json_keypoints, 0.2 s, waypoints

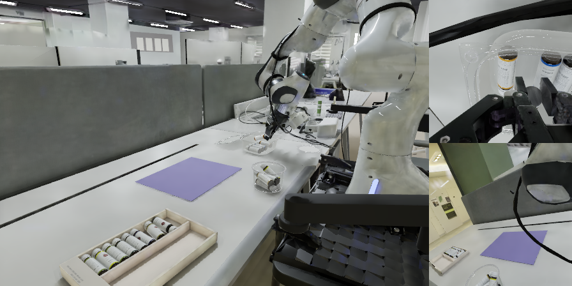R 465 -463 70, 45 -22 -87, 14 97 -17, 21. Camera 20 758 417, 50 -82 -28, -85 -52 0
{"arm": {"points": [411.8, -436.7, 174.0, 462.3, -483.2, 73.5, 468.1, -442.8, 66.2]}}

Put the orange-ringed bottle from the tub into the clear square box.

{"arm": {"points": [416.1, -441.8, 159.4, 469.4, -478.2, 57.7, 472.4, -458.7, 54.3]}}
